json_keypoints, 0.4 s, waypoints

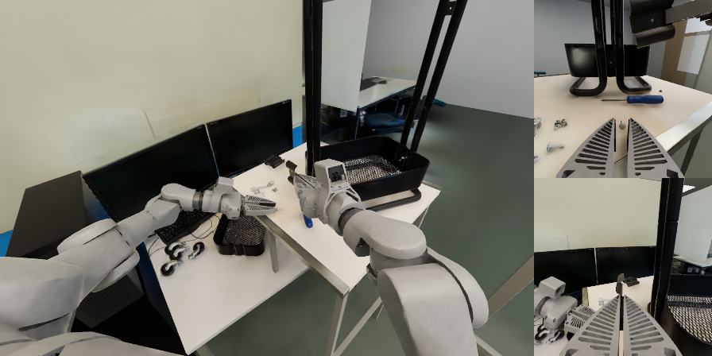R 540 80 188, 85 47 -25, 48 -88 1, 2. L 594 179 19, 27 -92 -29, -96 -29 1, 21. Base. Head 13 36. Camera 46 35 547, 79 22 -58, 20 -98 -9
{"right": {"points": [438.1, 24.0, 218.9, 534.6, 89.4, 188.3, 545.1, 70.4, 188.4]}, "left": {"points": [561.7, 289.6, 53.9, 574.9, 173.6, 19.3, 613.8, 185.3, 18.9]}, "base": [0.0, 0.0, 0.000], "head": [0.224, 0.633]}

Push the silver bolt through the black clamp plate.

{"right": {"points": [438.2, 24.1, 218.8, 535.2, 88.7, 188.3, 544.8, 71.1, 188.5]}, "left": {"points": [562.0, 290.8, 61.1, 575.6, 174.9, 26.7, 614.0, 186.4, 26.6]}, "base": [-0.1, 0.1, 0.000]}
